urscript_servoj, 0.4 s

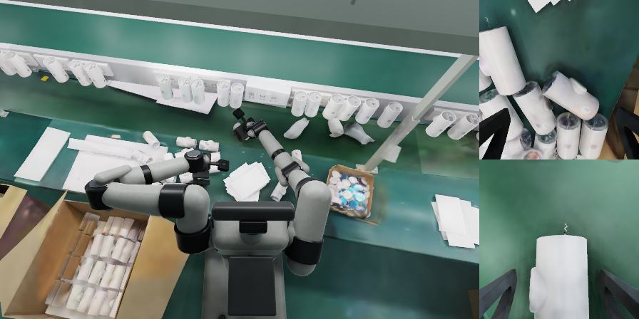R joints -31 -4 -29 -57 3 42 -21, 613 22 18, 46 40 -79, 67 -74 1, 75. L joints -54 73 -74 -141 -6 58 -57, 304 178 134, 0 -1 -100, -100 0 0, 89. Camera -184 31 1177, 48 0 -88, 0 -100 0
servoj([-0.5449, -0.0618, -0.4986, -1.0006, 0.0566, 0.7357, -0.3623]) # right
rq_move(42) # right
servoj([-0.9488, 1.2728, -1.3003, -2.4659, -0.0964, 1.0123, -1.0009]) # left
rq_move(2) # left

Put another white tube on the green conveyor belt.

servoj([-0.5397, -0.0184, -0.5223, -1.0981, 0.1017, 0.7951, -0.3444]) # right
rq_move(7) # right
